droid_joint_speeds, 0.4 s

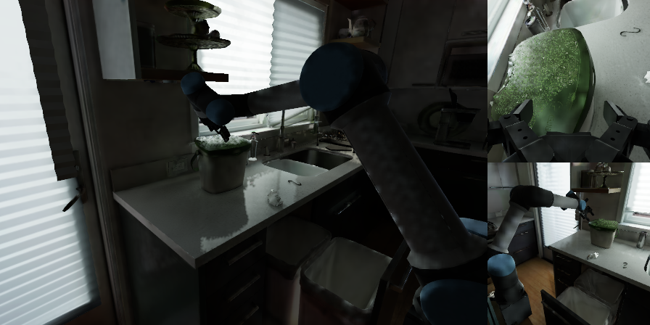R joints -173 -51 63 -127 -130 85, 817 79 284, 40 -60 -69, -91 -19 -36, 85. Camera -34 624 479, 75 -59 -30, -62 -79 3

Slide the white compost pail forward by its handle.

[0.28, 0.60, -0.49, -0.33, -0.36, 0.59, 0.00]
